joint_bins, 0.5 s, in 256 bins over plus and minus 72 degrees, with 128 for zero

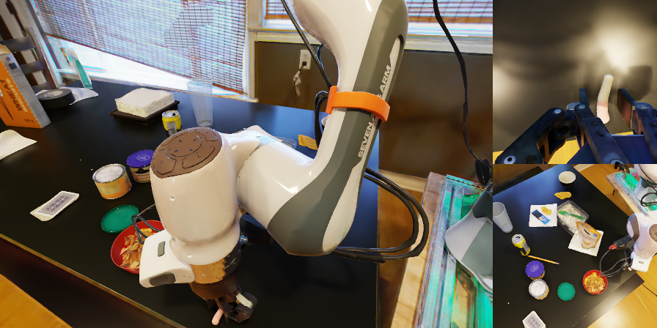R joints 5 36 36 -127 -44 149 -18, 375 369 12, 0 -1 -100, -100 -5 0, 35. Camera 213 501 479, 48 -65 -59, -82 -58 -3

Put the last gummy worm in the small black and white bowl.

128 127 128 128 129 128 128 0
